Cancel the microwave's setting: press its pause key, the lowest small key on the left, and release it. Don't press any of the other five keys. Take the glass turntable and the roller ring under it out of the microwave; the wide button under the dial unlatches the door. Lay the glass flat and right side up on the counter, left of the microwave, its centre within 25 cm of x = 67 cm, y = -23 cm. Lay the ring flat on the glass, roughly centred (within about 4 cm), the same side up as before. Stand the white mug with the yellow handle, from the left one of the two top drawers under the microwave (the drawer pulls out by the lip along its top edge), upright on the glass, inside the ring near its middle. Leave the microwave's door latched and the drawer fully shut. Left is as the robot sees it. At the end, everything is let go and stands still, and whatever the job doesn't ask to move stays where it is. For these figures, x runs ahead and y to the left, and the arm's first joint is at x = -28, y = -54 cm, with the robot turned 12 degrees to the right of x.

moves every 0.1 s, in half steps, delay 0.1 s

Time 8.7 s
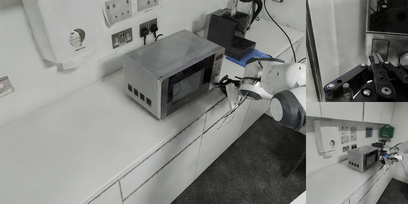C542 R584709519440542569471409530000e612620379

R477500521
R473500524
R475500521
R478500516
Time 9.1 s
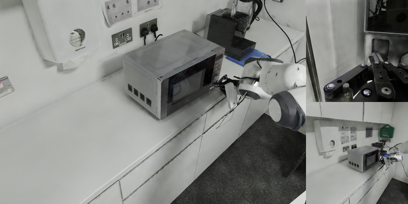C542 R583710521441542569471409530000e612621380

R480500512
R482500509
R482502509
R484502509
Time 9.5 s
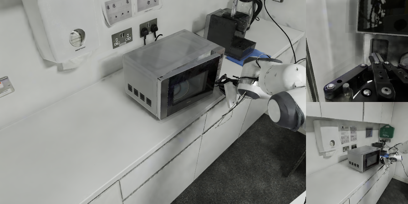C542 R582709521441542569471409530000e612621380

R484502509
R483502507
R483502507
R505490482
R527480455
R538444440491494498500
R540406427490490494500
R529364424488484493500
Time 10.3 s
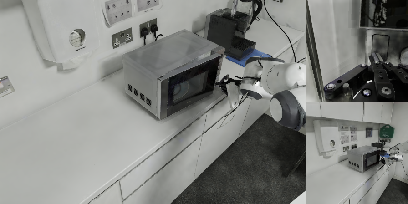C542 R586708519442543569470410531000e613618378

R521344418484482494500
R512344414479482491500
R506354414474484488500
R494366419468488482500
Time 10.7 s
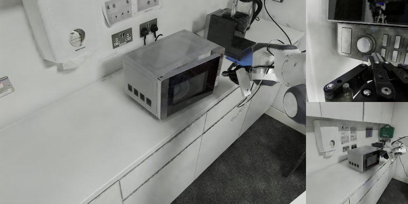C542 R591685515440548563463413531000e615607369

R485376423463492479500
R476382434459496472500
R470384444458500468500
R470386456457504464500
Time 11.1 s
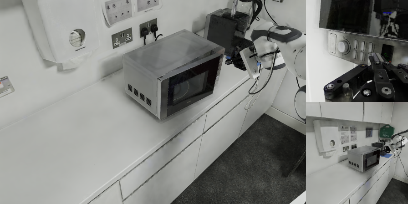C542 R588664508444563553451423540000e615599359

R470388467457508462500
R464414483460510465500
R460440498464512468500
R449484524472514474500
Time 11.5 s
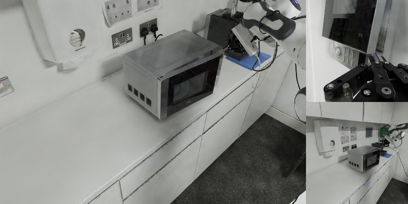C542 R580645503454579541440439552000e612598357

R438520546477514477500
R441546551483514482500
R452556550485512483500
R475558536489510484500
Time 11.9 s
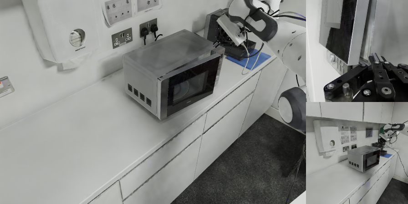C542 R569644507460585535438447558000e607605365

R494556524491510488500
R509538510493508489500
R515522502494508491500
R518508499494508491500
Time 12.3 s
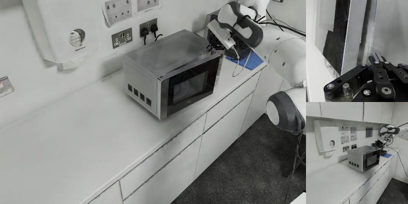C542 R564651511463586534437450559000e604611371

R520504499496508493500
R522506496494508493500
R522508496494508491500
R517508495494508493500
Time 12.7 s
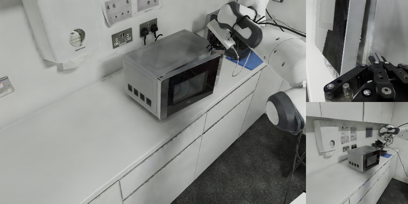C542 R565651511464587534438450560000e604612371

R511506495495504495500
R505504496
hold
hold
